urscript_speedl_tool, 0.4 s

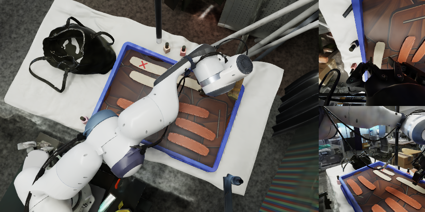R 195 1159 363, -24 96 10, -36 0 -93, 62. Camera 1272, 0 97 22, 100 0 0

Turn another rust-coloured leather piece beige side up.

speedl(in_tool([-0.071, 0.078, -0.008, -0.01, -0.07, 0.00]), a=5)
rq_move(73)
